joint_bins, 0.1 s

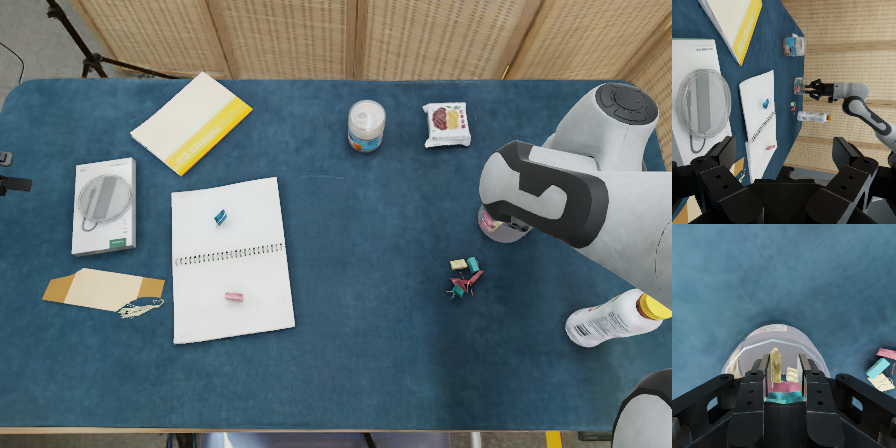R joints 0 25 -6 -121 5 146 67, 577 -314 64, 0 0 -100, -86 52 0, 24. L joints 39 65 16 -55 -64 58 2, 551 536 158, 7 -96 -26, 2 -26 97, 85. Camera 234 -14 824, 37 3 -93, 7 -100 -1

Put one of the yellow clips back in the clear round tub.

128 128 128 128 128 128 128 0 128 128 128 128 128 128 128 254
